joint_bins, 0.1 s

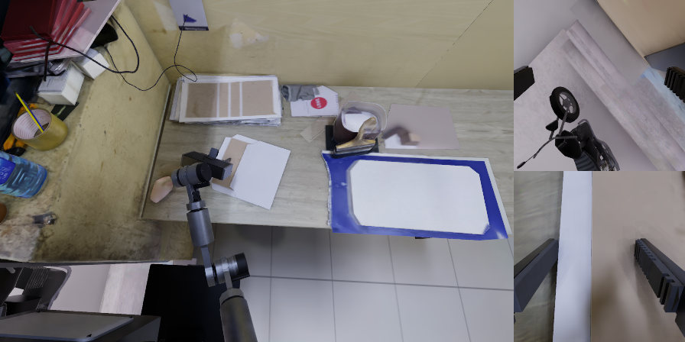R joints 138 -110 -95 -58 -30 78 31, 595 -190 16, 56 -21 -80, -31 -95 3, 54. L joints -155 -48 102 -130 -90 143 -24, 339 477 339, 31 0 -95, -63 -74 -21, 92. Camera 216 -367 886, 35 4 -94, 4 -100 -2

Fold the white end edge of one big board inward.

125 129 130 122 132 126 126 139 128 128 128 128 128 128 128 255
